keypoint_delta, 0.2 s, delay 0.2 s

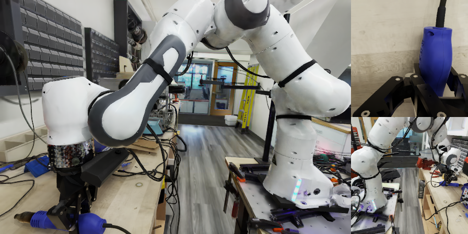R -211 351 357, 4 100 -1, -15 0 -99, 38. Camera 377, 1 20 98, 100 -5 0

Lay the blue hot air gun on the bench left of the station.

R500501500496499471505499532
